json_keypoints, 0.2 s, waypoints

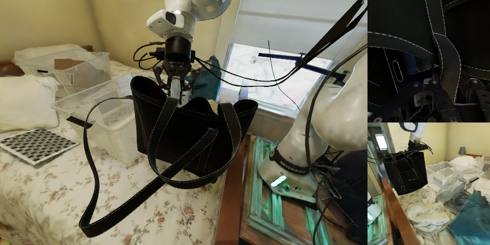R 423 175 408, -24 52 -82, -89 -45 -3, 29. Camera 256 481 603, 31 -72 -62, -89 -44 6
{"arm": {"points": [451.1, 112.0, 506.3, 444.3, 185.7, 408.8, 400.8, 164.0, 407.6]}}

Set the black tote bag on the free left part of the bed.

{"arm": {"points": [457.4, 116.7, 473.4, 434.3, 181.9, 374.8, 416.3, 172.4, 374.8]}}
